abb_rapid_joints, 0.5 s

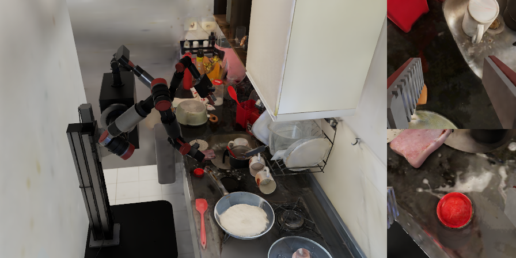R joints 42 80 -73 -120 149 -17 -10, 366 -215 127, 44 46 -77, 67 -74 -6, 70. L joints -136 -100 120 -110 -11 120 -16, 529 207 204, 51 -22 -83, -42 -91 -1, 40. Camera 154 -1553 1226, 12 82 -56, 99 -14 0
T_ROB_R: MoveAbsJ [41.8,79.9,-72.8,-120.1,149.0,-16.7,-10.0], vmax, fine, tool0;
T_ROB_R: g_MoveTo 70.0;
T_ROB_L: MoveAbsJ [-136.0,-100.0,119.6,-110.2,-11.1,120.5,-16.1], vmax, fine, tool0;
T_ROB_L: g_MoveTo 39.6;

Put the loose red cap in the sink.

T_ROB_R: MoveAbsJ [43.5,100.2,-70.4,-105.5,159.8,11.4,8.6], vmax, fine, tool0;
T_ROB_L: g_MoveTo 39.3;
